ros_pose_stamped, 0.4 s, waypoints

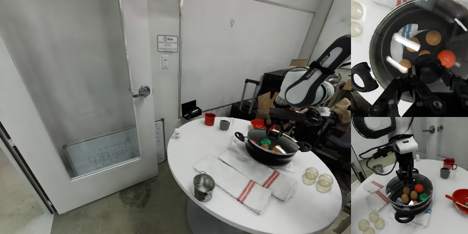R 540 -117 151, 0 -1 -100, 94 34 0, 46. Camera 334 707 582, 72 -53 -45, -59 -81 1
pose: {position: {x: 0.5399, y: -0.1170, z: 0.1510}, orientation: {x: 0.574, y: 0.819, z: -0.005, w: 0.005}}
gripper: {position: 0.0460}

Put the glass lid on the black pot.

pose: {position: {x: 0.5400, y: -0.1192, z: 0.1587}, orientation: {x: 0.578, y: 0.816, z: 0.014, w: -0.025}}
gripper: {position: 0.0051}
